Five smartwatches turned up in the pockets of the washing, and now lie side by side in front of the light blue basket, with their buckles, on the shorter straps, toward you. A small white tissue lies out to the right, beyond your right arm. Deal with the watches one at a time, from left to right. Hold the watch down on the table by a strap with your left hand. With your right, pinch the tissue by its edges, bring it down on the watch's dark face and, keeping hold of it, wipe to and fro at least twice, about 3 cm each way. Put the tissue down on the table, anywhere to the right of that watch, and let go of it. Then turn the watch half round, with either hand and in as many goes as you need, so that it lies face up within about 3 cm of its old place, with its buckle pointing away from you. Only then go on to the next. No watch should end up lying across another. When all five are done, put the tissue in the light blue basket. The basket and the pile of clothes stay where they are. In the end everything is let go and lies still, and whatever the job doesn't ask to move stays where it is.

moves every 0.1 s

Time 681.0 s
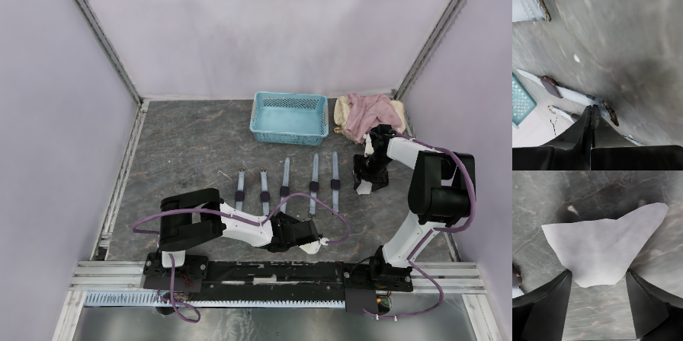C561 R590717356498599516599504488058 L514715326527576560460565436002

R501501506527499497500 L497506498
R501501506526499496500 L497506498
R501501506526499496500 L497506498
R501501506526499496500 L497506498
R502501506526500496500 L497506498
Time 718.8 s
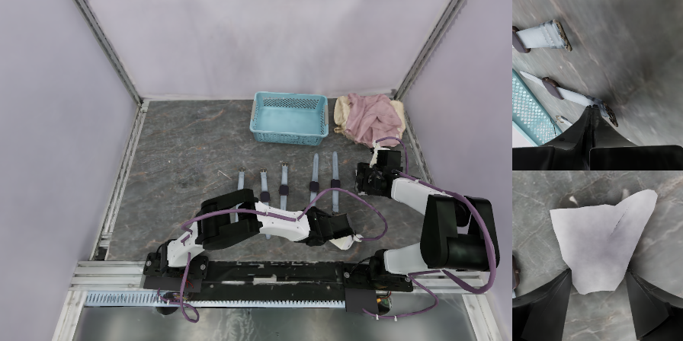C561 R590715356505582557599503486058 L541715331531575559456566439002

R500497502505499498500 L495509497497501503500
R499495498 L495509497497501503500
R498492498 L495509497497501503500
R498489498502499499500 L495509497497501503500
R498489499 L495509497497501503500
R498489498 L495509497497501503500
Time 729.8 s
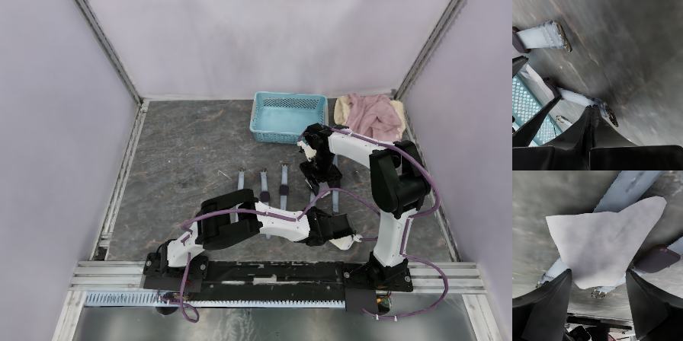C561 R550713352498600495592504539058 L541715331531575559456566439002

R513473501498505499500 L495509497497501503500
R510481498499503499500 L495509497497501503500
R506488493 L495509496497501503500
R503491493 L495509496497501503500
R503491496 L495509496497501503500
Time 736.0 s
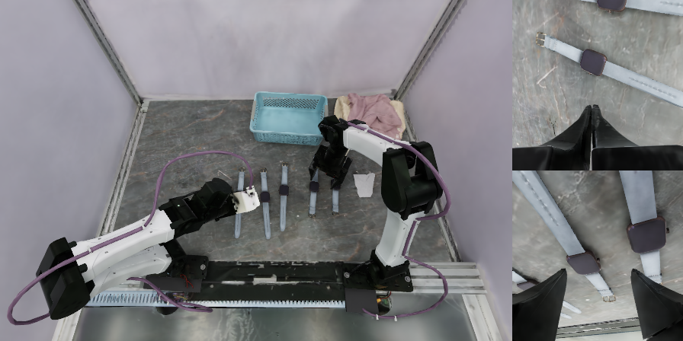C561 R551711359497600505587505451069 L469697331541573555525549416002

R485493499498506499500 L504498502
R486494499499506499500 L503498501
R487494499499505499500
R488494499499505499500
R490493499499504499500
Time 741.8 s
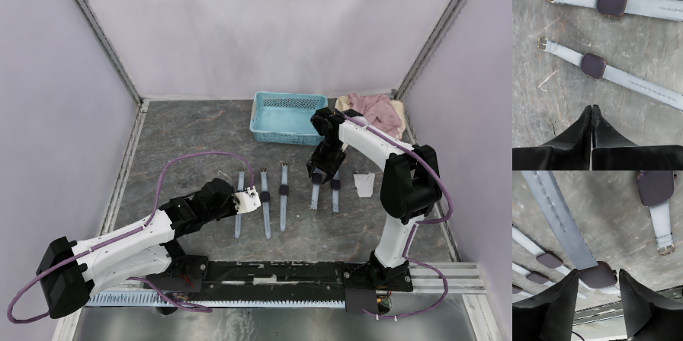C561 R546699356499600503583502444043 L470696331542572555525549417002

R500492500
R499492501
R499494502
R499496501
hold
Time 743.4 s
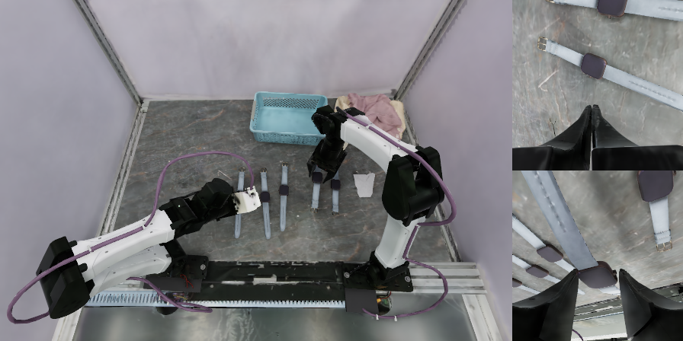C561 R545696356497600504586504450043 L470696331542572555525549417002

R500502501500437498490
R500505500499426497490
R501509497498421496490
R504510496497419495490
R505508498498418495490
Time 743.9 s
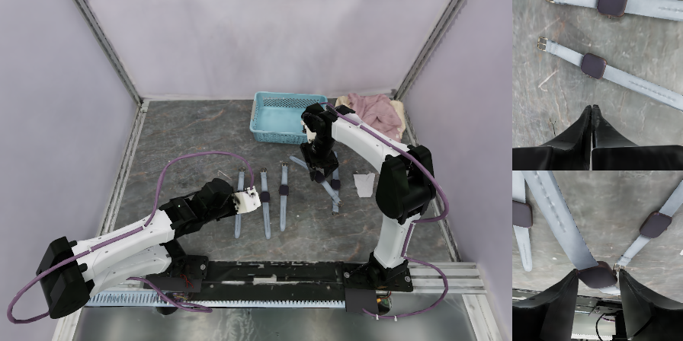C561 R543695356495600503595504531043 L470696331542572555525549417002

R504508500498417496490
R503508502499417496490
R503508502499417496490
R504508500499417496490
R504506500499417496490
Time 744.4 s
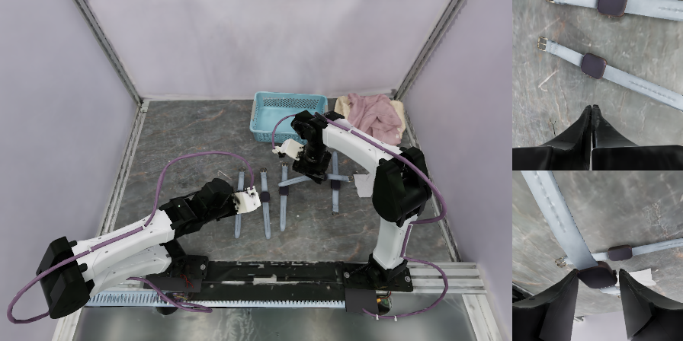C561 R542697354497600497529504596043 L470696331542572555525549417002

R502502502501417498490
R499500505502417499490
R499501504502417499490
R498503504501416499490
R496518502501435499490
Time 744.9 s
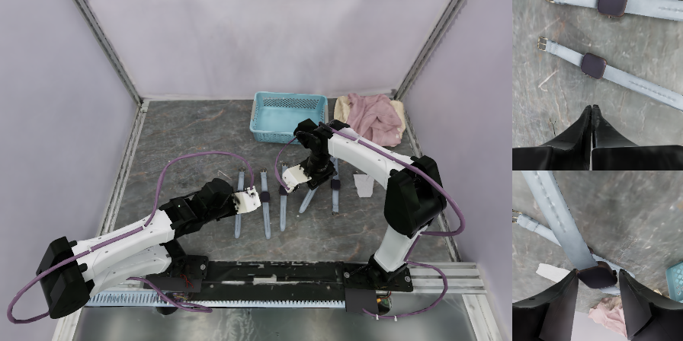C561 R544696353501600496439504579043 L470696331542572555525549417002

R494533500501454499490
R494545499501471499490
R493550499501479499490
R492543502502486500490
R493538503501491500490
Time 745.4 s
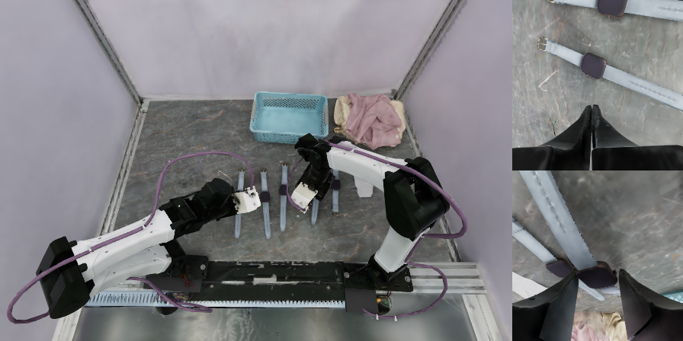C561 R543708351502600497417503555043 L470696331542572555525549417002

R496532503501495499490
R498527501500497499490
R499523499
R500521497498498498490
R501518496498498498490
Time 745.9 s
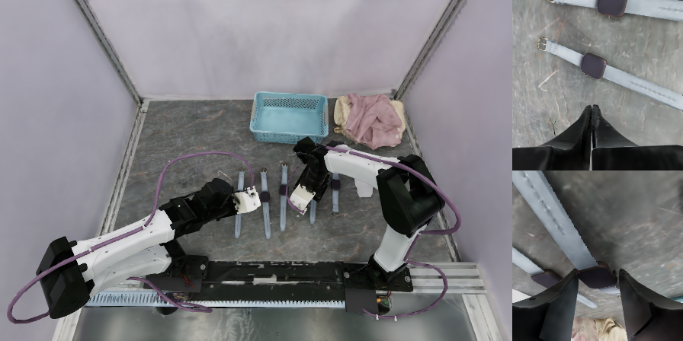C561 R542712353500600499415500553043 L470696331542572555525549417002

R502517494497498497490
R503516494497499497490
R503515494497499497490
R503515494497499497520
R503514494497499497520
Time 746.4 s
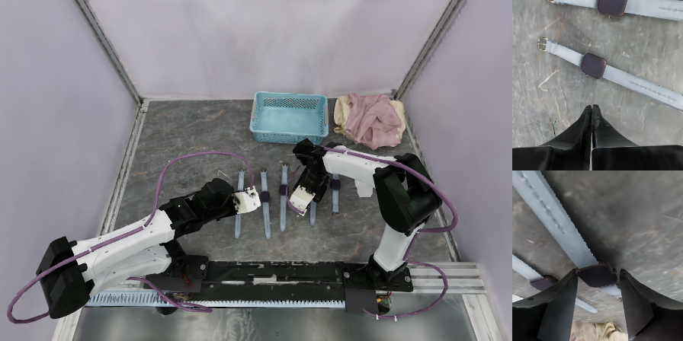C561 R542715352501600498415502553053 L470696331542572555525549417002

R502508495498499498517
R501503498
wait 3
R500494499
R500488499
R500476499500505500500 L514501501500501498500
R500465499500510500500 L528501501500501496500
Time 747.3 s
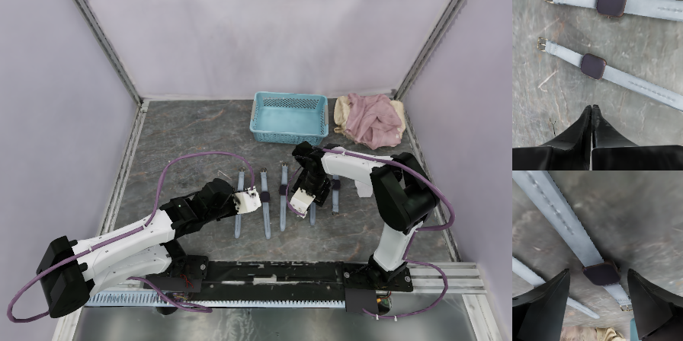C561 R543716351503600495415505553062 L471697331542573554523549416002

R499466501501534501500 L541501502500501494500
R499471502502556502500 L547499504501499492500
R501480499501573501500 L549495507502497490500
R502488497500583501500 L550494508502497489500
R502495495498587501500 L550494508501497488500
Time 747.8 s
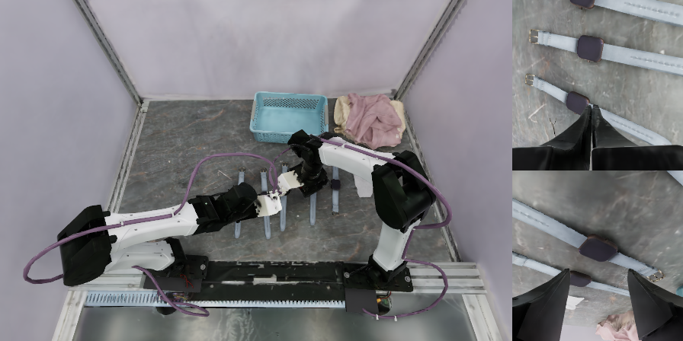C561 R541709353499600498463502593062 L488699330546572551521547414002

R503497494498590501500 L549494508501497488500
R503495495498591501500 L549495507501497489500
R502493497499592501500 L550495506501498489500
R502493499500593501500 L550495505501498489500
R501493499500593501500 L549496505500498489500
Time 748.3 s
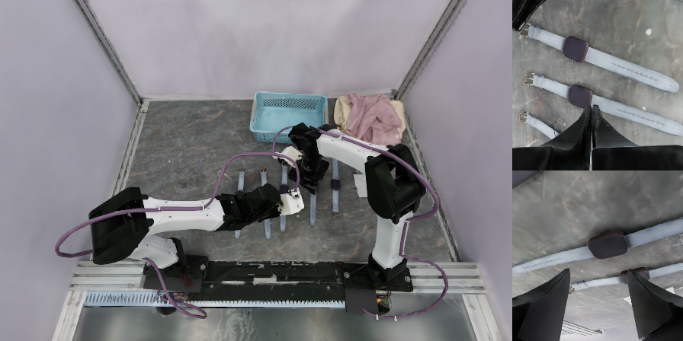C561 R542709353497600498559503581062 L505700331552569551524545414002

R512494500499573501525 L549496505500498490500
R524495503497554501524 L548496504500498490500
R535496505496538501517 L548497504500498490500
R541497502495529501500 L547497503500498490500
R541498499494524501500 L547498504499499491500
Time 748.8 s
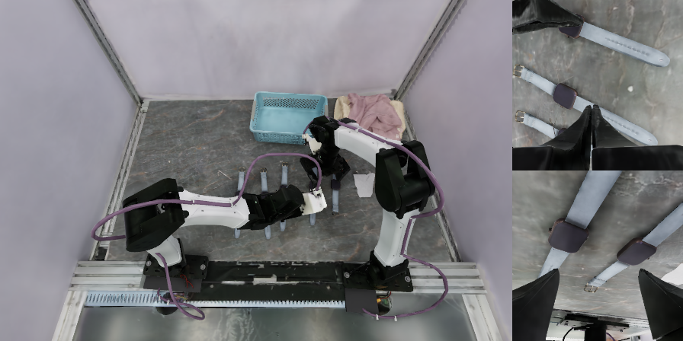C561 R554710356497600498594503535086 L523701331557565550527543414002

R541498497494521501500 L547498504499499491500
R540496498495520501500 L547498503499499491500
R540497497495520501500 L547499502499499491500
R541497496494520500500 L547501501499500491500
R541498496494519500500 L546501502499499492500
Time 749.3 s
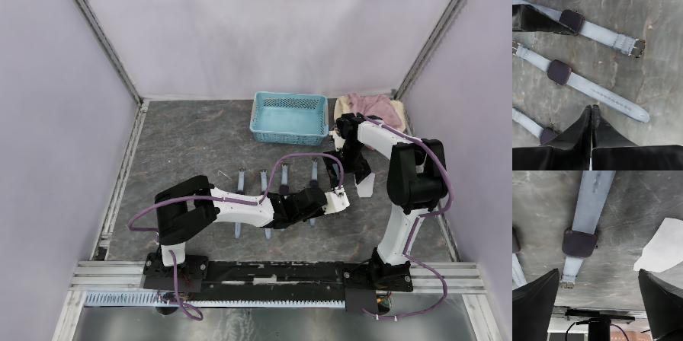C561 R571710357497600493599504513086 L541702332563561549529540413002

R538498496493518500500 L542503502499499492500
R533499497494516500500 L537504502499499493500
R527498498495514500500 L531504501499499493500
R517495502497510500500 L520503501499499495500
R514493504498509500500 L517503501499499495500
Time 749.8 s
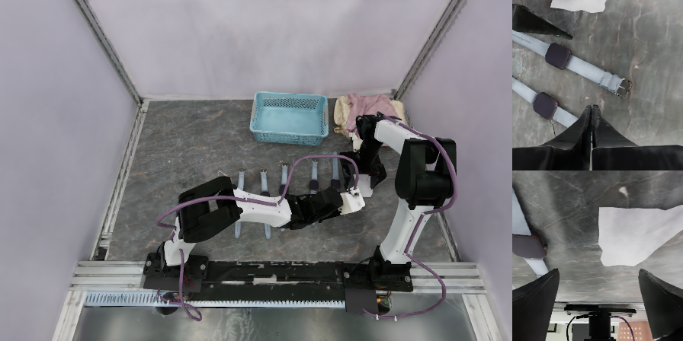C561 R583712355496599487600504498086 L553704332565559548530538412002

R513494504499508500500 L515503501499499495500
R513495503498509500500 L516504501499500495500
R514495502498509500500 L515505500499500496500
R512495503498508500500 L514504500499500496500
R511494502499508500500 L514503499499500496500
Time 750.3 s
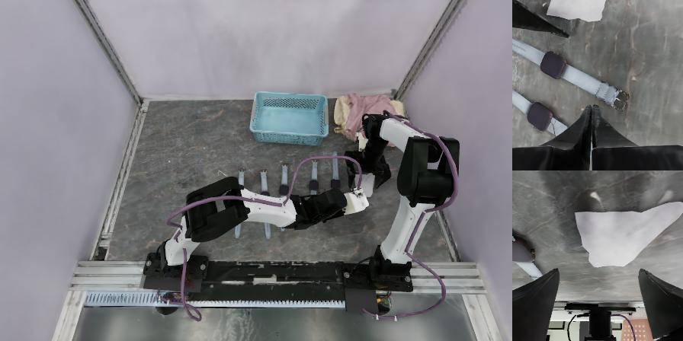C561 R587712355495599486600504492086 L557706333566558548531537412002

R511494502499508499500 L514503499499500495500
R511494502499508499500 L513503499499500496500
R509494503499507499500 L510502499499500496500
R507494503499506499500 L507501499499500496500
R505494503499505499500 L505499499499500496500
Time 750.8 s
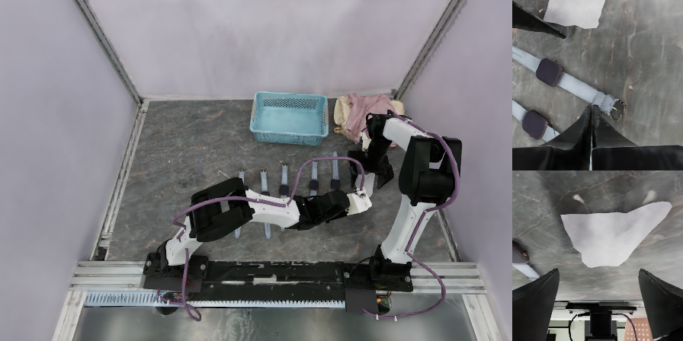C561 R589712355495599485599504489086 L560707333567557548531537412002

R504494502500504499500 L505500499499500497500
R504494502500504499500 L504501499
R504494502500504499500 L504501499
R504494502500504499500 L504501499
R504496502 L503501499
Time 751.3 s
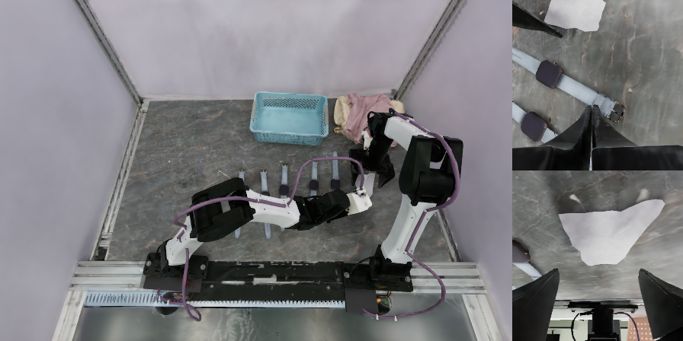C561 R589711356495599486599503486086 L560707333568556548533536412002

R502498500 L502500499
hold
hold
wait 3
R501509499 L501509499
R502517498500501501500 L503519499
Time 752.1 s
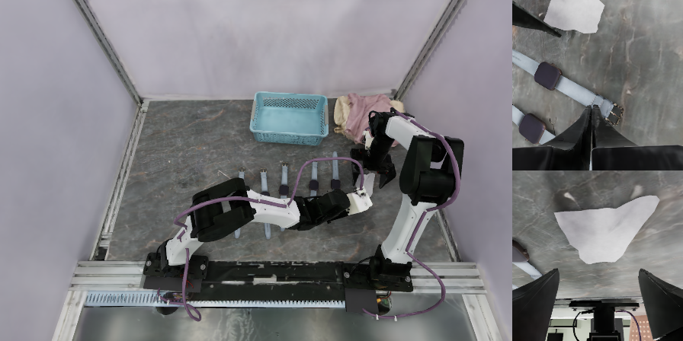C561 R590711356495599485599503485086 L561707333569555548533535412003

R502521498 L502522500
R501523498 L500522500
R500519498 L499514501
R499515500 L499508501
R499513500 L496512500
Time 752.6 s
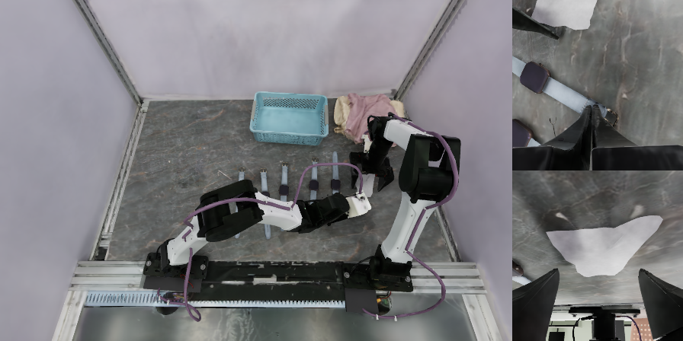C561 R590716356495599484599503484086 L562713333569555548533535412003

R499513499 L492517498499500503500
R499513497 L491517498499500504500
R499512496 L490516498499500504500
R499510497 L490515498499500504500
R499508497 L490515498499500504500
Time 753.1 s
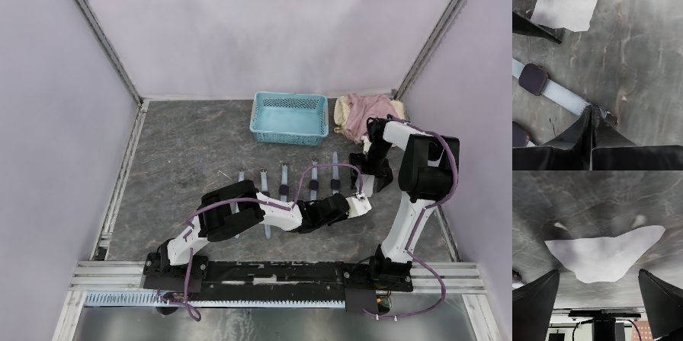C561 R590718356495599485599503484086 L563713333569554548533535412003

R499507497500500501495 L490515498499500504500
R499507497499500501495 L490515498499500504500
R499507497499500501490 L490515498499500504500
R499506497500500501490 L490514498499500505500
R500505498500500500490 L490514498499500505500
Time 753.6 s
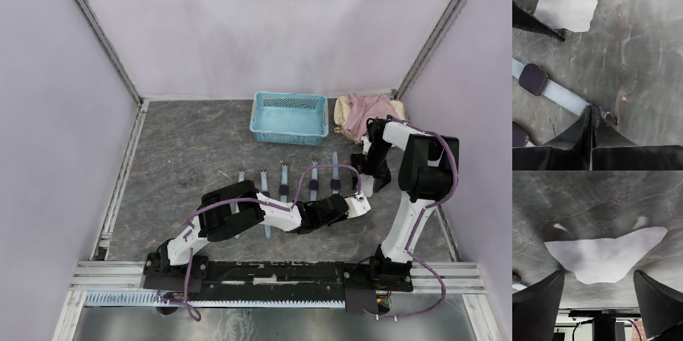C561 R590718355494599484599503484073 L563713333570552548534535413003

R500505498500500500490 L490514498498500506500
R500505499500500500490 L490514498498500506500
R500505500501500500490 L490514498498500506500
R500505501501500500490 L491514498498500506500
R500505502501500500490 L491514498498500506500
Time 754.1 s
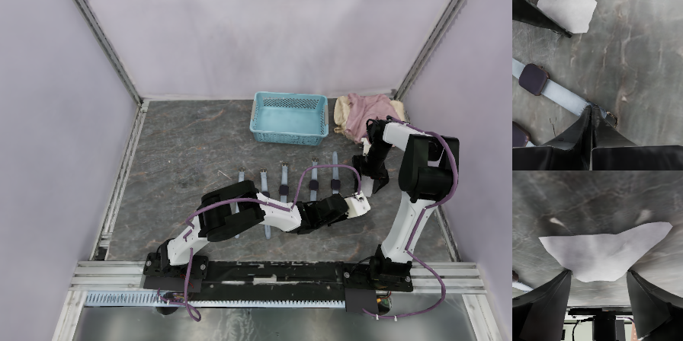C561 R590718354494598483599503484059 L563713333570552548534535413003

R500505503501500500490 L491514498498500506500
R501504503502500500495 L491514498498500506500
R501505503502500500495 L491513498498500506500
R500504503510500499495 L491513498498500505500
R500503503517500498505 L492512498499500505500
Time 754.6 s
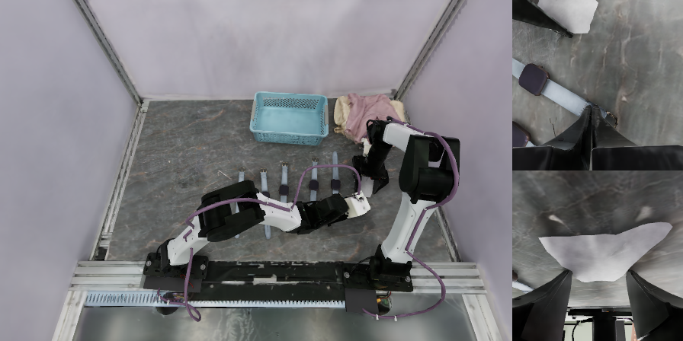C561 R590718353494599485599503484059 L563713333570552548534535413003

R500503504524500496500 L493512498499500505500
R501502510528500496500 L493511497499500504500
R501502511529499495500 L493511498499500504500
R501501511529499495500 L493511498499500504500
R501501510529499495500 L493511498499500504500
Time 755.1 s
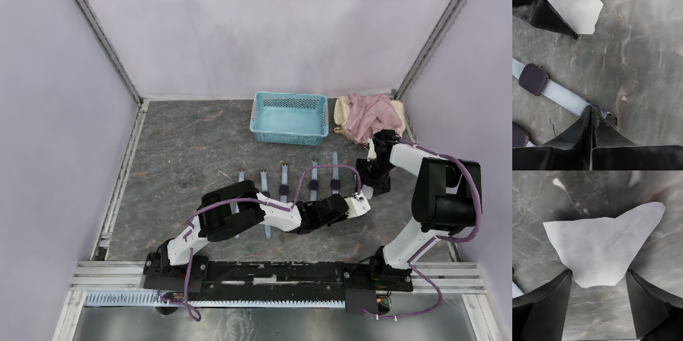C561 R590717352499598518599504484059 L563713333570552548534535413003

R501501510528500495500 L493510498499500504500
R501501510528500494500 L493511498499500504500
R502501510527500494500 L493511498499500504500
R502501510523500494500 L493510498499500504500
R502501510518500495500 L493511498499500504500
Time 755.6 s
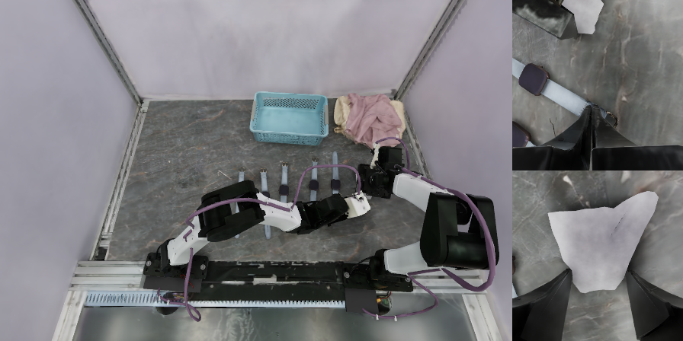C561 R590715352503587549599504485059 L563713333570552548534535413003

R502499510511500496500 L493511498499500504500
R501496509506500498500 L493510498499500504500
R499494505503499499500 L493510498499500504500
R498491504 L493511498499500504500
R498489505 L493511498499500504500
R498488505 L493511498499500504500
R498488505 L493511498499500504500
R498488505 L493510498499500504500
R498488505 L493511498499500504500
